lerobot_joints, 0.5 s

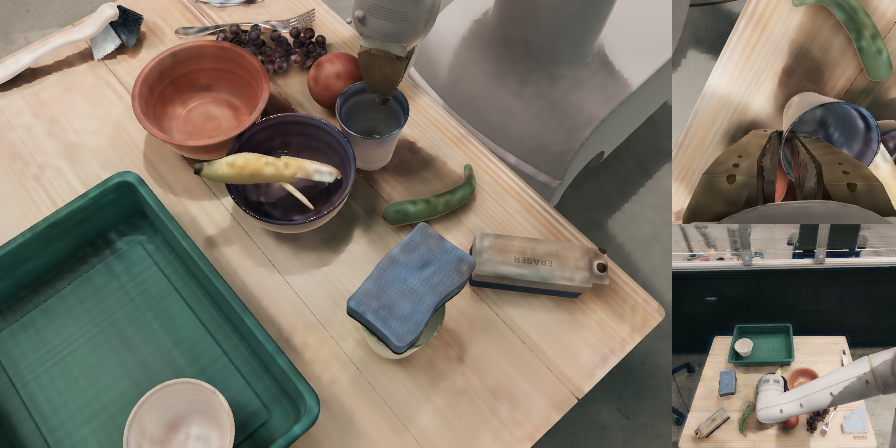R joints -13 44 73 116 -56 57 -29, 395 23 72, 11 6 -99, 87 48 12, 7. Camera 731 315 597, -30 -34 -89, -74 67 0
{"j1.pos": -13.0, "j2.pos": 44.3, "j3.pos": 72.6, "j4.pos": 115.8, "j5.pos": -56.4, "j6.pos": 56.6, "j7.pos": -28.9, "grip.pos": 5}

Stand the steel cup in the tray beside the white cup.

{"j1.pos": -17.1, "j2.pos": 36.4, "j3.pos": 77.9, "j4.pos": 116.6, "j5.pos": -46.9, "j6.pos": 58.2, "j7.pos": -33.3, "grip.pos": 0}
